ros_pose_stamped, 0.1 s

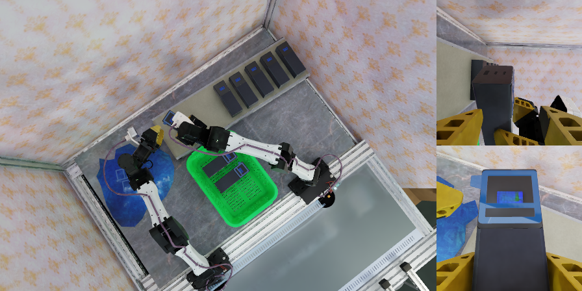R 502 -17 205, 62 15 -77, 26 -97 2, 55. L 558 66 217, 26 -96 -5, 4 -4 100, 52. Camera 241 35 1424, 10 -9 -99, -66 -75 0
right_pose: {position: {x: 0.5023, y: -0.0165, z: 0.2048}, orientation: {x: -0.931, y: -0.126, z: -0.340, w: 0.035}}
right_gripper: {position: 0.0550}
left_pose: {position: {x: 0.5579, y: 0.0659, z: 0.2165}, orientation: {x: 0.716, y: 0.106, z: 0.080, w: 0.685}}
left_gripper: {position: 0.0521}

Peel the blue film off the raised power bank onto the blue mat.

right_pose: {position: {x: 0.5037, y: -0.0152, z: 0.2025}, orientation: {x: -0.931, y: -0.126, z: -0.340, w: 0.037}}
right_gripper: {position: 0.0137}
left_pose: {position: {x: 0.5582, y: 0.0651, z: 0.2195}, orientation: {x: 0.715, y: 0.105, z: 0.085, w: 0.686}}
left_gripper: {position: 0.0517}
